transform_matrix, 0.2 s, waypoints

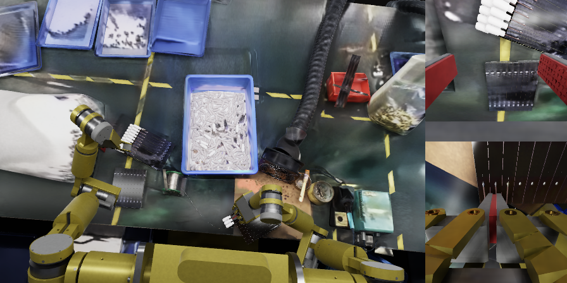R 205 -73 33, -15 23 -96, -85 -53 1, 0. L 413 421 131, 1 0 -100, -2 -100 0, 83. Camera 79 30 1268, 34 1 -94, 8 -100 2
right matrix: 0.507 -0.848 -0.150 0.205 -0.818 -0.529 0.227 -0.073 -0.272 0.008 -0.962 0.033; gripper: 0.000
left matrix: 1.000 -0.024 0.006 0.413 -0.024 -1.000 0.000 0.421 0.006 0.000 -1.000 0.131; gripper: 0.083

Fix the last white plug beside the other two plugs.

right matrix: 0.508 -0.848 -0.150 0.205 -0.818 -0.530 0.225 -0.074 -0.271 0.008 -0.963 0.037; gripper: 0.013
